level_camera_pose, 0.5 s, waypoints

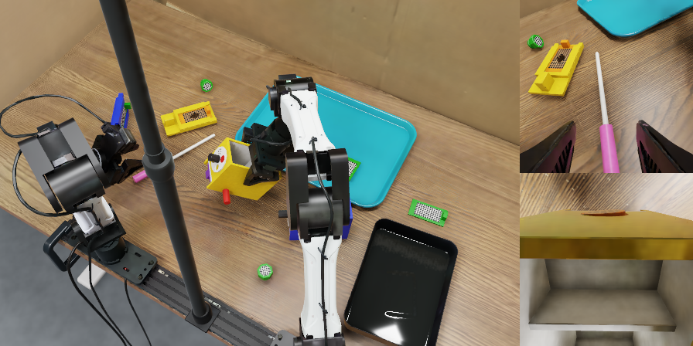R -37 922 641, -57 82 -8, 15 1 -99, 70. L -290 965 707, 72 47 51, 51 14 -85, 46. Camera 1067, -1 83 56, 100 1 0
R491730410443582492515501401070 L428741427572547551551514415046

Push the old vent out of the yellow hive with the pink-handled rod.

R491730410442581493515502401029 L418748426568543559562508422052
